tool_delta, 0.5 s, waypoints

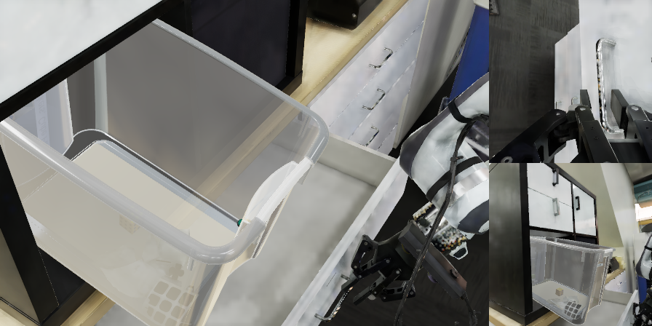R 195 890 625, -70 68 -20, -68 -56 47, 27. Camera 784, 0 68 73, 100 0 0

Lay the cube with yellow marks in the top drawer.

R532611328516495462521
